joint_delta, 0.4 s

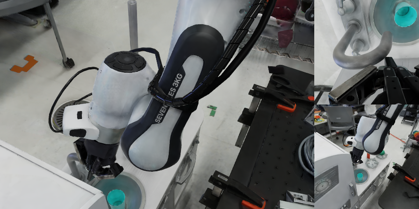R joints -3 65 17 -102 -15 177 -66, 623 207 142, 19 26 -95, -98 12 -16, 0. Camera 309 438 820, 33 -56 -76, -86 -50 0

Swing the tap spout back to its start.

R413520537513488488431500
